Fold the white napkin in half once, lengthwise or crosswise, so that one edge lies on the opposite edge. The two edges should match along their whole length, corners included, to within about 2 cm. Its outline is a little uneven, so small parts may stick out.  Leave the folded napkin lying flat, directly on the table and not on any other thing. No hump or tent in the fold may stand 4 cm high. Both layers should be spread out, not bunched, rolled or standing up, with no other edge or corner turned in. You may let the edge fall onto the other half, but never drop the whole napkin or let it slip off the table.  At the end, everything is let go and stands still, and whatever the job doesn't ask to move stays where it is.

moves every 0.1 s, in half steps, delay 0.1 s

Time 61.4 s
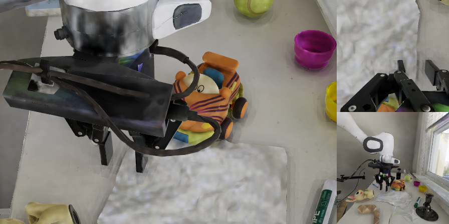C544 R490616354500600501403500524038e384503326

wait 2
R500506503
R499512504
R499516507
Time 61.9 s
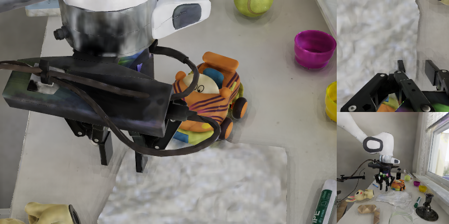C544 R489617355500600501403500524038e384503326

R498520509
R501522508
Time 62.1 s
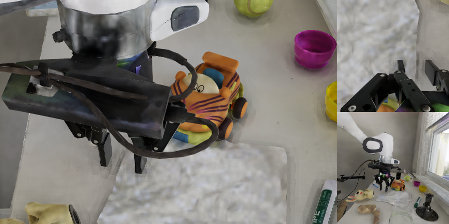C544 R489618355500600501403500524038e384503326

R501524508
R503524505
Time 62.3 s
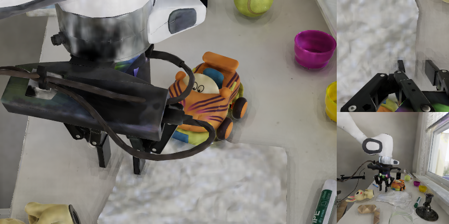C544 R489619355501600501403500523038e384503326

R505526504
R506526502
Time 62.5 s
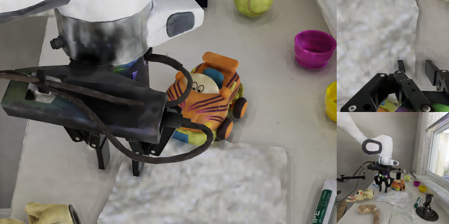C544 R488620356501600501403501523038e384503326

R506528502
R506532502
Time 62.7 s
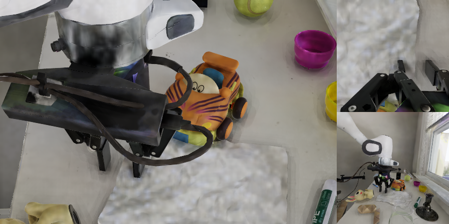C544 R489620356501600501403501523038e384503326

R503536502
R500500500500500500500
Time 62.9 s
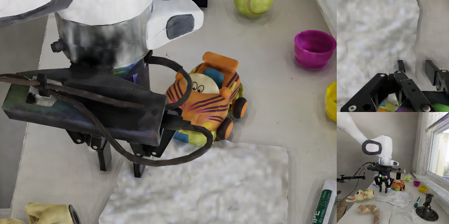C544 R489620356502600501403501523038e384503326

hold
hold
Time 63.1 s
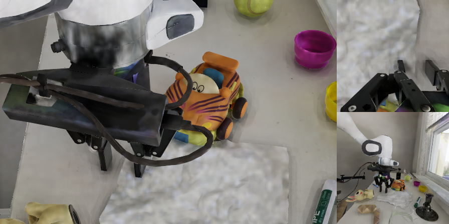C544 R489620356502600501403502523038e384503326

hold
R500502500500500500462
R500502500500500500462
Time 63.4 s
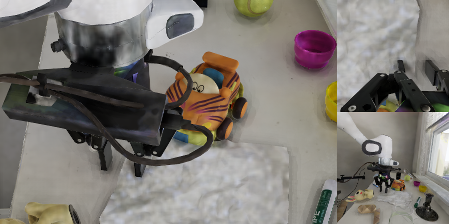C544 R489620356502600501403502523030e384503326

R498502499500500500465
R496504499499500502474
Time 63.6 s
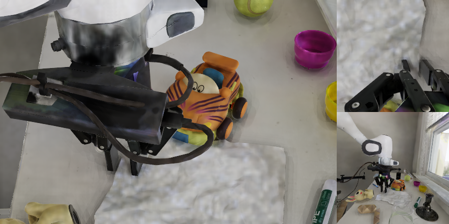C544 R489620356503600502403502523013e384503326

R496504499499500502483
R497504498499500502491
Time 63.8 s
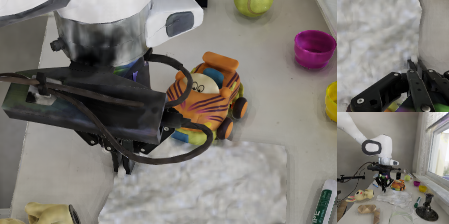C544 R489620356503600502403502523009e384503326

R497504498499500502491
R498504499499500502491
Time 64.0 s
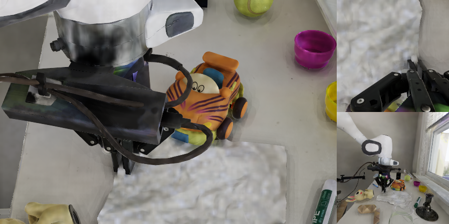C544 R489620356503600502403502523009e384503326

R498504499
R498504499
R498504499
R498504499
R502472497
R508442493
R528404487
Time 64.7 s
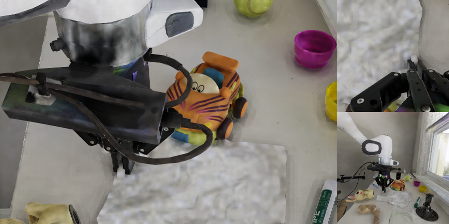C544 R489618355501600501403501523009e383503326

R553370481
R581358475
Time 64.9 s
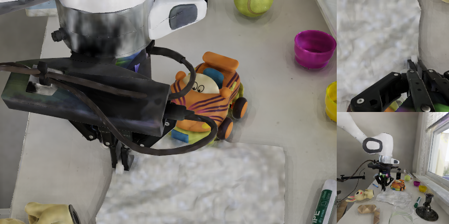C544 R492611354501600500403501523009e383503325

R598364470
R589398474
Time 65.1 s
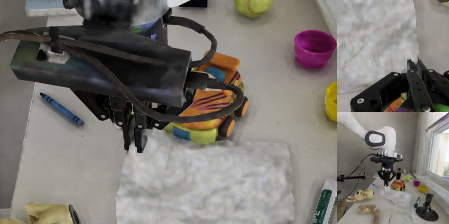C544 R497601352503600500403502523009e383503325

R578434482
R562464493
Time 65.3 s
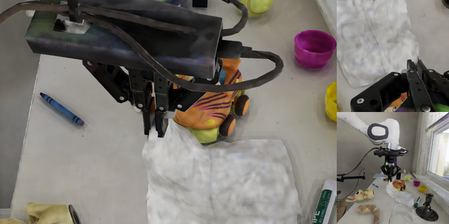C544 R501597350503600500403503523009e385503326

R550476501
R542478505
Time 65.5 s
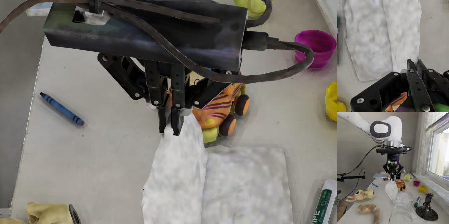C544 R504597349503600499403503523009e387502327

R538476507506500502491
R535474507506500502491
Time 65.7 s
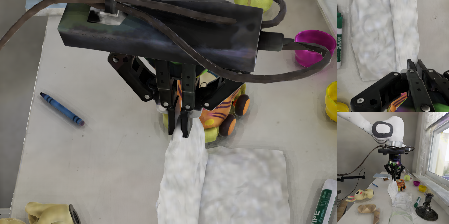C544 R506597348502600498403503523009e389502328

R533472506507500501491
R531474506507500501491
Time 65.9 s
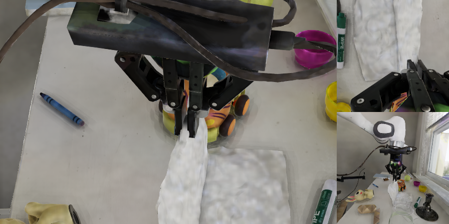C544 R508596348502600498403503523009e391502329

R524476509509500502491
R520478510509500502491
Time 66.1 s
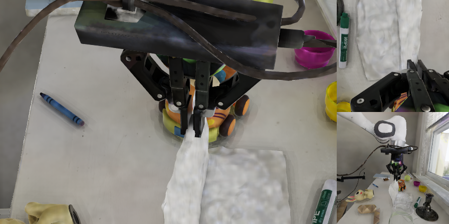C544 R508596347502600498403503523009e391502329

R517480511507502501491
R516480512507502501491
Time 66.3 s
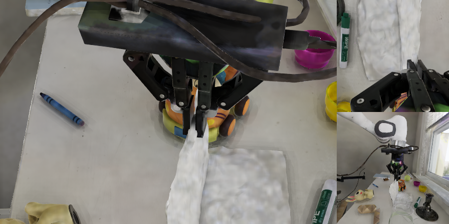C544 R509596348502600499403502523009e392502329

R514480511507502501491
R513482510
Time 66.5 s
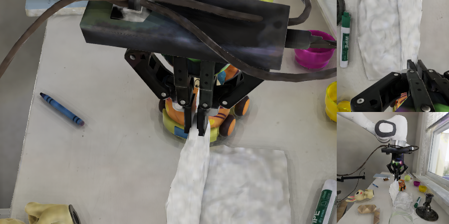C544 R509595348502600500403502523009e392502329

R511488506
R505494504
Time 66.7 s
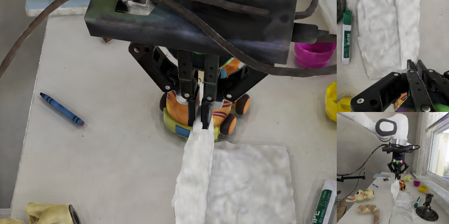C544 R510593349502600501403502524009e393502330

hold
hold
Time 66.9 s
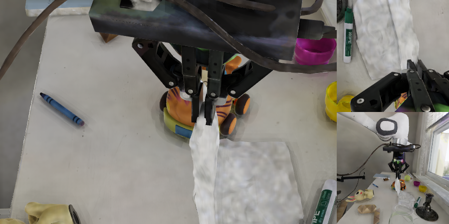C544 R511593349502600501403501524009e393502330

hold
hold
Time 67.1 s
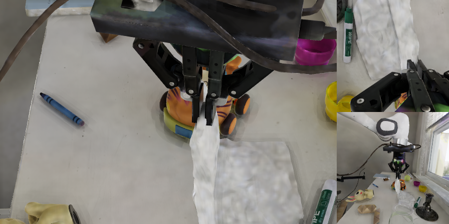C544 R511593349502600501403501524009e393502330

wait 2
R489498501499502502491
R480498502
R476496504499506502491
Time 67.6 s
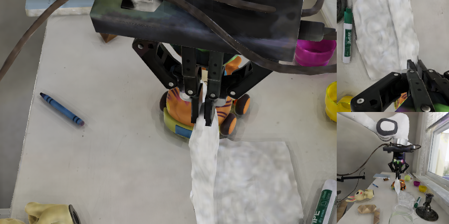C544 R510594349501600501403500524009e393502330

R473494505497508500491
R471492505497508500491
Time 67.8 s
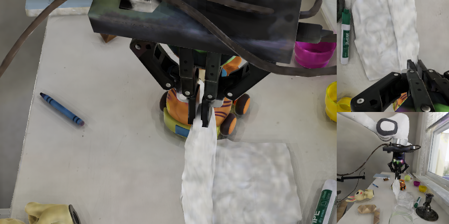C544 R509594349500600501403499524009e393502330

R468492505497510500491
R466492504497510500491
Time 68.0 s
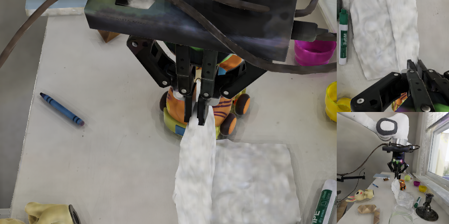C544 R508593349499600501403499525009e393502330

R469494501497510498491
R474496500497508498491
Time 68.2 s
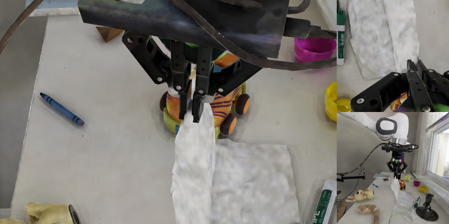C544 R507593350498600501403498526009e392502329

R478498498497506498491
R482498496497506498491
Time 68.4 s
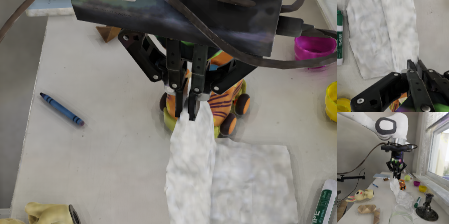C544 R506593350498600502404498526009e391502329

R484498498497506498491
R485498496495506496491
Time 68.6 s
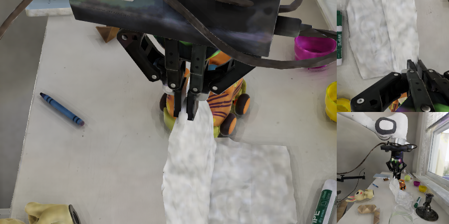C544 R506593350498600502404498527009e391502329

R485498496495504496491
R491498495
